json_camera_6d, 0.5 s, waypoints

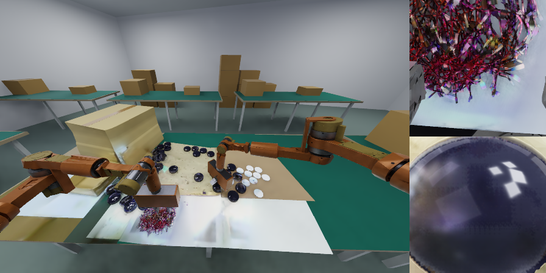R 79 297 684, 0 85 53, -57 -44 70, 63. L -182 326 508, 0 84 54, 100 0 1, 44. Base. Camera 635, 0 -84 -54
{"right": {"position": [0.079, 0.297, 0.684], "rotation": [-0.824, 0.300, -0.481, -0.567, -0.440, 0.697], "gripper": 0.063}, "left": {"position": [-0.182, 0.326, 0.508], "rotation": [-0.008, -0.537, 0.844, 1.000, -0.001, 0.009], "gripper": 0.044}, "base": [0.000, 0.000, 0.000]}

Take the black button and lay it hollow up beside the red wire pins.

{"right": {"position": [0.077, 0.259, 0.661], "rotation": [-0.821, 0.303, -0.484, -0.571, -0.443, 0.692], "gripper": 0.056}, "left": {"position": [-0.182, 0.325, 0.508], "rotation": [-0.008, -0.537, 0.844, 1.000, -0.001, 0.009], "gripper": 0.044}, "base": [0.000, 0.000, 0.000]}
